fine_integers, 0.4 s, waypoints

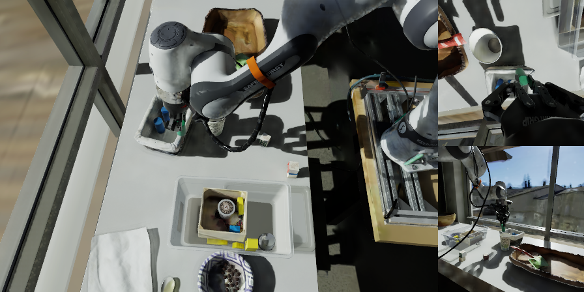R 709 37 161, 6 -4 -100, 23 97 -3, 29. Camera 560 485 904, 3 -46 -89, -100 -7 0
70871,3747,16096,3510,30541,-555,2863

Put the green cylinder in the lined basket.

77424,3154,15775,3162,30445,77,27
